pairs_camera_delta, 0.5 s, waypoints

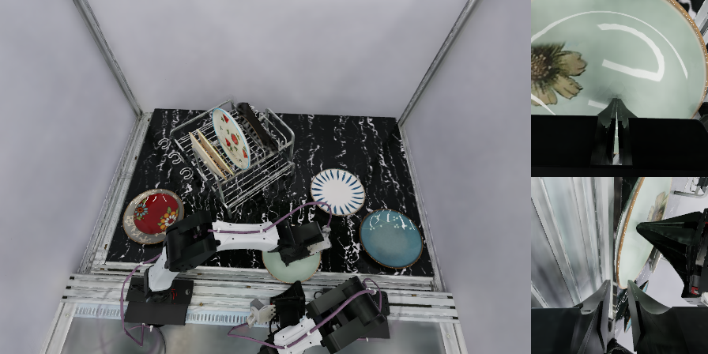R 95 348 912, -6 -48 87, -3 -87 -49, 17. L 82 264 971, 30 41 86, 27 83 -49, 0. Camera 994, 1 -51 -86

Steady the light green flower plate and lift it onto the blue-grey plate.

R: position x=-1 y=-10 z=+16 rotation rx=-0.2 ry=+0.0 rz=+0.1 grip=+1 | L: position x=-2 y=+2 z=+8 rotation rx=+0.1 ry=-0.1 rz=-0.5
